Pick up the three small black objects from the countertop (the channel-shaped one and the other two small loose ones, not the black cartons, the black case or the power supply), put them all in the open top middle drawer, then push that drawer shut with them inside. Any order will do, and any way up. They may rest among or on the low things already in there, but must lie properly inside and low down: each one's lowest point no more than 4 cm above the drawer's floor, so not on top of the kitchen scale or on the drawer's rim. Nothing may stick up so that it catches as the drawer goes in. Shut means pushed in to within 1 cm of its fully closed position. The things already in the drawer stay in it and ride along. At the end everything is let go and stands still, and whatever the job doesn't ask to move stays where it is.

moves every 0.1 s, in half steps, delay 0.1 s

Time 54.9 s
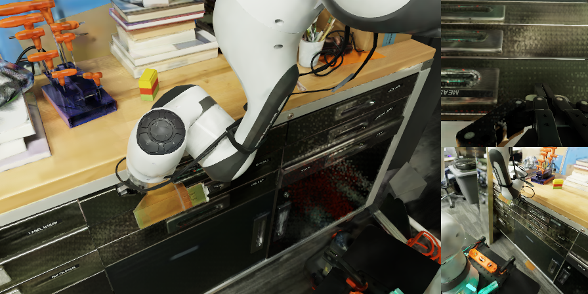C539 R452648391473584546414499450000e538513334

R489502517
R491502514
R492500510
R493500506
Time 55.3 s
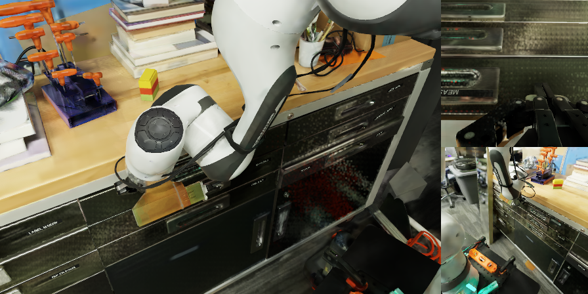C539 R451648393473584547413499450000e538514335

hold
R497498501
R497498501
R497496501
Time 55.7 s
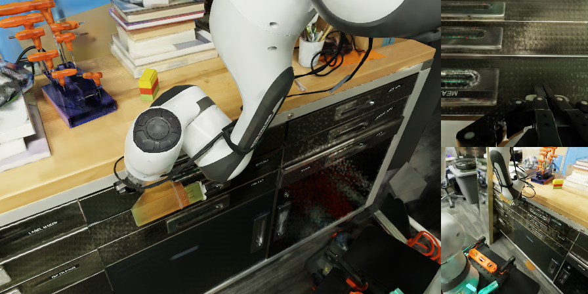C539 R451649393473584546413500450000e537514335

R497496501
R497496501
R499496502
R499496502
R499496502
R499496502
R508486486502500501540
R518474469502500501540
R528438455502500501540
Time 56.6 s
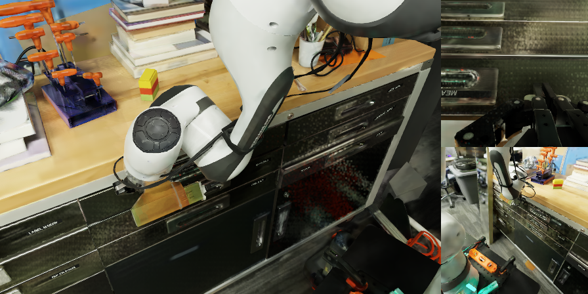C539 R450648392472584547414500450011e538513333

R540408445500502500540
R546402447501502498540
R551410451501500496540
R552444460502500494540
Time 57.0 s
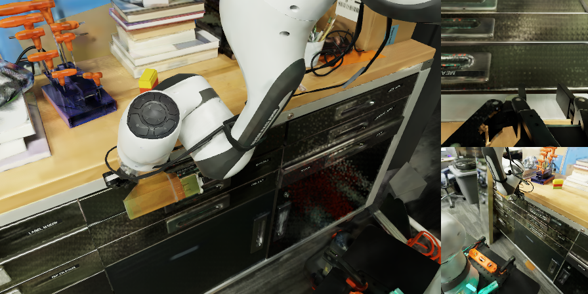C539 R449635388470583547414497450045e543508329

R550476470501502492540
R545498477501502492531
R540508479499502491523
R535510481501502492515
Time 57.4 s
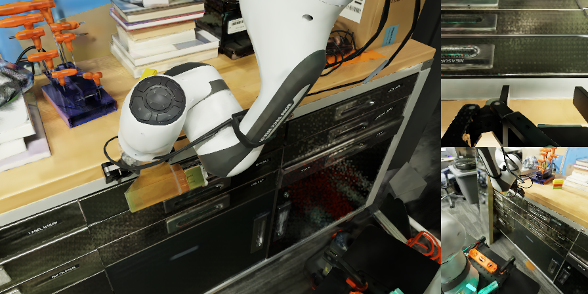C539 R451631387470583547414497450078e548504325

R532508482500502494506
R527502487
R518498492
R511496498
